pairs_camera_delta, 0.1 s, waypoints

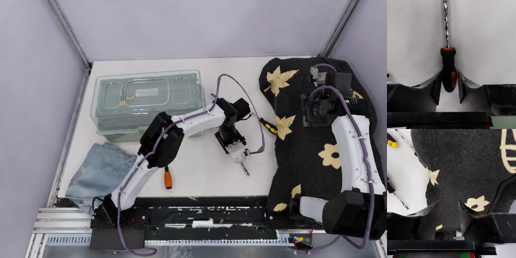R 392 -29 848, 12 -7 99, 99 -6 -12, 41. L 144 55 1036, 28 61 75, -89 46 -4, 31. Camera 948, -4 -50 -86

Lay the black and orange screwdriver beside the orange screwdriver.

R: position x=+0 y=+0 z=+0 rotation rx=+0.1 ry=+0.2 rz=+0.3 grip=+1 | L: position x=+14 y=-36 z=-58 rotation rx=-0.2 ry=-0.4 rz=-0.6 grip=-31
